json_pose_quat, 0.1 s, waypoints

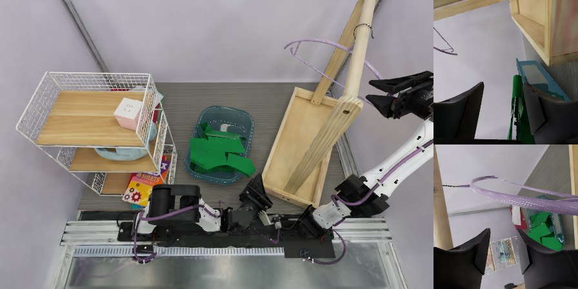R 278 -406 466, 90 30 -32, -25 -24 -94, 43. L 157 -120 120, 79 -61 -9, 5 22 -97, 59. Camera -173 15 955, 50 1 -86, -1 -100 -2
{"right": {"position": [0.278, -0.406, 0.466], "rotation": [0.446, -0.693, 0.424, -0.376], "gripper": 0.043}, "left": {"position": [0.157, -0.120, 0.120], "rotation": [0.357, -0.255, 0.693, -0.572], "gripper": 0.059}}

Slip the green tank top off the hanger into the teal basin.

{"right": {"rotation": [0.445, -0.691, 0.426, -0.376]}, "left": {"position": [0.134, -0.104, 0.128], "rotation": [0.374, -0.267, 0.686, -0.565], "gripper": 0.060}}
